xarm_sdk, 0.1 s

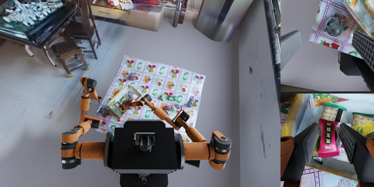R 491 202 67, 30 56 -77, 88 -48 -1, 32. L 453 408 209, -2 1 -100, 1 -100 -1, 72. Camera -143 2 1418, 49 2 -87, 1 -100 -2
right.set_servo_cartesian([490.6, 202.2, 66.9, -179.4, -39.7, 61.2])
right.set_gripper_position(373)
left.set_servo_cartesian([453.2, 408.2, 209.3, -179.6, 1.2, 0.7])
left.set_gripper_position(843)

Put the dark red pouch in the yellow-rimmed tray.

right.set_servo_cartesian([490.6, 202.2, 67.0, -179.4, -39.7, 61.0])
right.set_gripper_position(368)
